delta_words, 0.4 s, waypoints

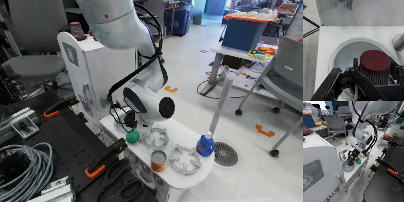R -95 524 591, -45 64 62, 73 -14 67, 52. Camera 595, 2 59 81, 100 -3 0

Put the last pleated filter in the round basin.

R left 15 down 40 away 18 tipnear 7 cw 3 tipleft 10 close 40
